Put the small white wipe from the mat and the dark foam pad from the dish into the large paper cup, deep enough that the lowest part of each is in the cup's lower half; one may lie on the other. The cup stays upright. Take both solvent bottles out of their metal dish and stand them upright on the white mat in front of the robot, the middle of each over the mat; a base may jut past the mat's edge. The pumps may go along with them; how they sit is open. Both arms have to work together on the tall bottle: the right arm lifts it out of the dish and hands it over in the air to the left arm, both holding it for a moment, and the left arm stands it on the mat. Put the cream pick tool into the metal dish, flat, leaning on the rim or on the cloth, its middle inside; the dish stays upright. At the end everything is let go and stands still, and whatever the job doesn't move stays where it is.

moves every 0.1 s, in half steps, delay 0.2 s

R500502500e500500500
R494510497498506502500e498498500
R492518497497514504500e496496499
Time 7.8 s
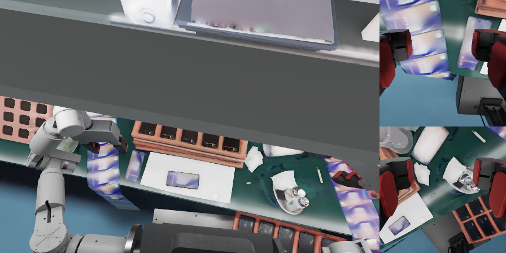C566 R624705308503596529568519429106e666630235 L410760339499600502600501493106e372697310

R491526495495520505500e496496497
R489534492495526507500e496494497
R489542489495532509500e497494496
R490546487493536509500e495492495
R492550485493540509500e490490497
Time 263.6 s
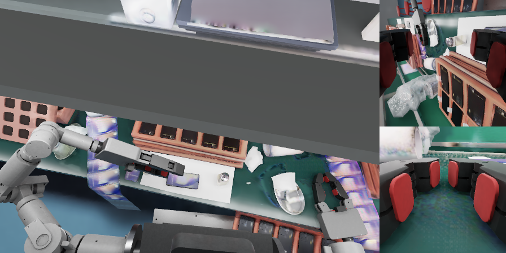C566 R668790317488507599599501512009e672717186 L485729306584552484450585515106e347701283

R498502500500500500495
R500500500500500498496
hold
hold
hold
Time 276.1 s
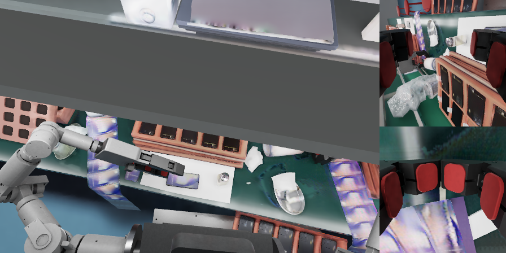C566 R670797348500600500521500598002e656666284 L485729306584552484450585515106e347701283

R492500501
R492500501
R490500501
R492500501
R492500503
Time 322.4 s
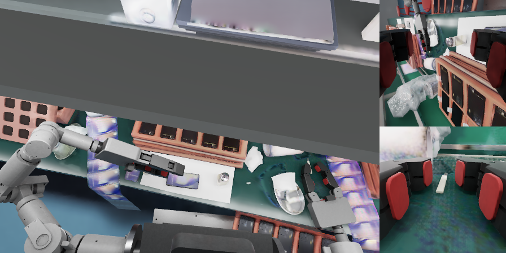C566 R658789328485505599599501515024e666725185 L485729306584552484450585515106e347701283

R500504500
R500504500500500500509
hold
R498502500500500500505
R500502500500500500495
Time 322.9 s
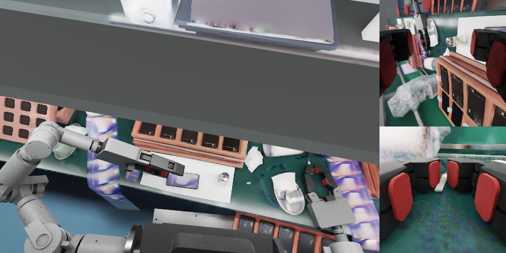C566 R658790328485505599599501515017e665725185 L485729306584552484450585515106e347701283

R500502500500500500496
hold
hold
hold
R500458500
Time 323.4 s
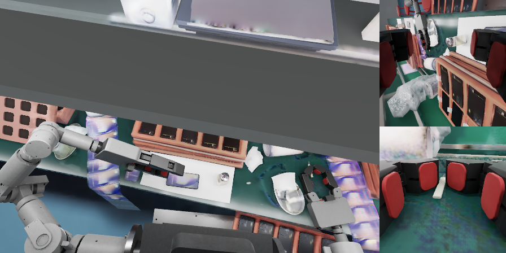C566 R658790329485505599599501515002e666724184 L485729306584552484450585515106e347701283

R500416500
R503448496
R502486500
hold
hold
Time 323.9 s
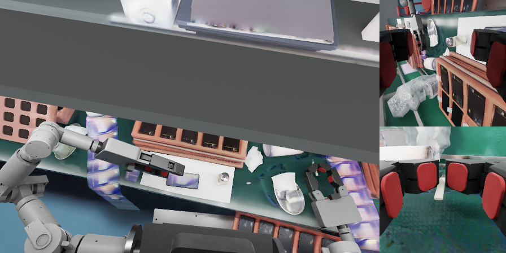C566 R658780329485505599599502515002e669716182 L485729306584552484450585515106e347701283

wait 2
R497498494e502492498
R481494477497498496498e509472491
R463490457493494493498e516446484
R446492438489492492498e524424487
R435492429485492492498e527410493
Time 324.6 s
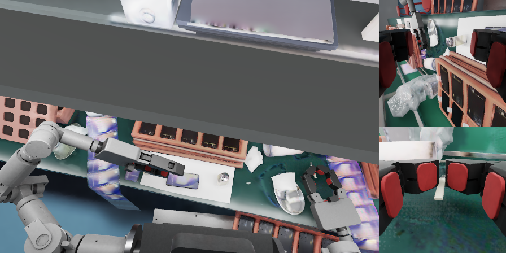C566 R653779324483508598599499517002e671709181 L485729306584552484450585515106e347701283

R424496419481492493498e530398504
R421508413476492497498e530400518
R420510415474494499498e528404530
R428514420472494498498e525416538
R439516429474496501498e521430541
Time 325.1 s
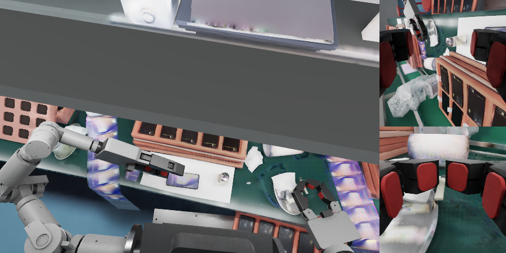C566 R633778303477526594597498525002e678687182 L485729306584552484450585515106e347701283

R453516441478496501498e515452536
R472508466486498500498e509472523
R490504487e505488511
hold
hold
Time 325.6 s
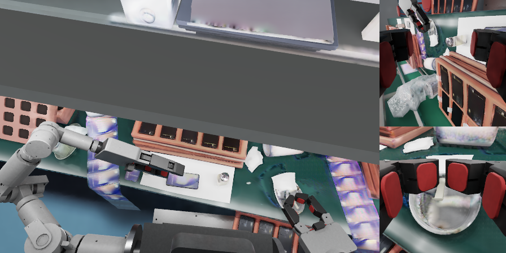C566 R622781291474540588596502527002e682675189 L485729306584552484450585515106e347701283

hold
hold
R504512501
R506524501
R504516503
R502512500
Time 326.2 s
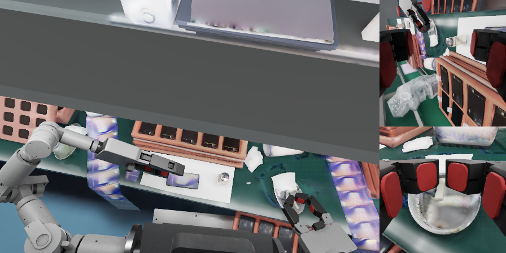C566 R623783291474540588596501528002e681676188 L485729306584552484450585515106e347701283

R502518500
R500514500
R500508500
R500502500500500500522
R500500500500500500522
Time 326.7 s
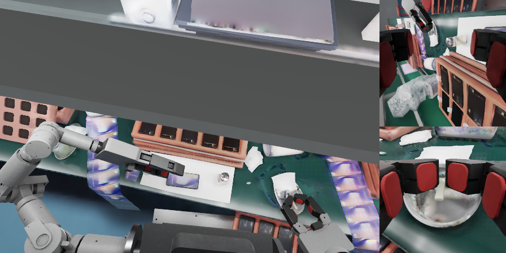C566 R624787291474541588596501528002e680679185 L485729306584552484450585515106e347701283

R500498500500500500528
hold
R500488500500500500507
R500478500500500500514
R500466500500500500522
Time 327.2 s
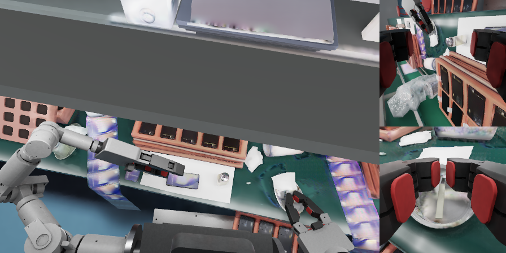C566 R624786291474541588596502527039e681677187 L485729306584552484450585515106e347701283

R500460500500500500515
R500454500500500500540
R500450500500500500540
R502440500500500500523
R502432498500500500530
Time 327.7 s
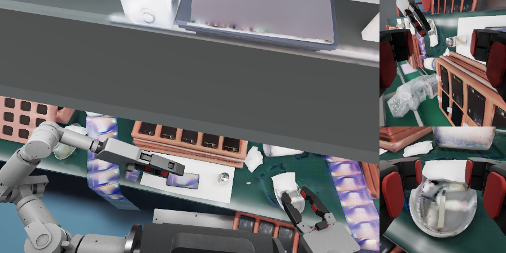C566 R624774292474540588596502528085e684670199 L485729306584552484450585515106e347701283

R500436500500500500508
R500442500
R500468500
R502492500e501500524
Re500502512
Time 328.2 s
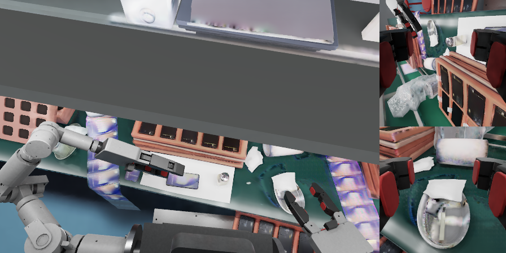C566 R623759292474539588596502528106e687663219 L485729306584552484450585515106e347701283

hold
hold
hold
hold
hold
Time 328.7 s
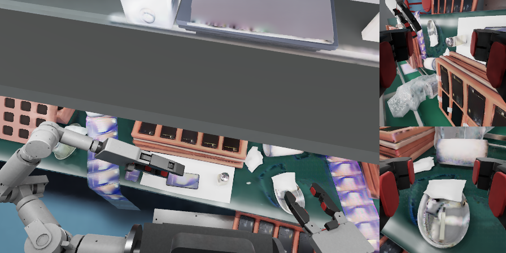C566 R624760291474540588596502528106e688663221 L485729306584552484450585515106e347701283

hold
hold
hold
hold
hold
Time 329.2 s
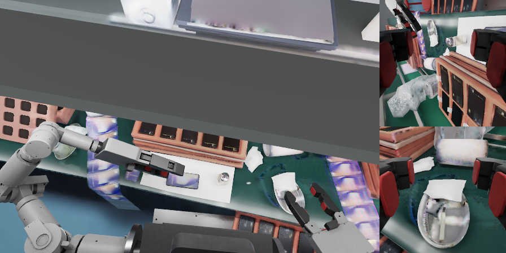C566 R624760291474540588596502528106e688663221 L485729306584552484450585515106e347701283

hold
hold
hold
hold
hold
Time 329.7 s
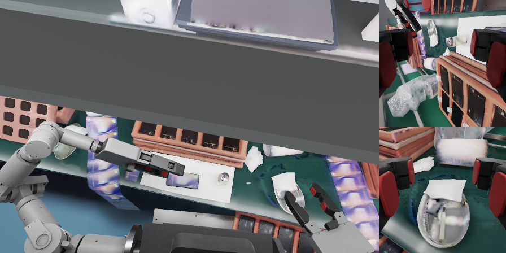C566 R624760291474540588596502528106e688663221 L485729306584552484450585515106e347701283

done
